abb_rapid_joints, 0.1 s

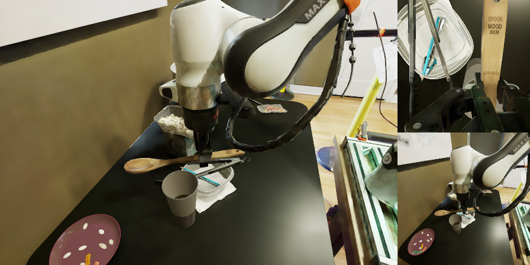R joints 18 10 5 -125 -2 135 -7, 509 210 238, -1 0 -100, -50 87 0, 19. Camera 358 562 604, 33 -74 -59, -92 -38 -5
MoveAbsJ [17.6,10.0,4.9,-125.2,-2.4,134.5,-6.6], vmax, fine, tool0;
g_MoveTo 19.3;

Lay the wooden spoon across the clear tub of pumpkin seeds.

MoveAbsJ [17.5,9.6,4.8,-125.7,-2.3,135.1,-7.0], vmax, fine, tool0;
g_MoveTo 0.0;
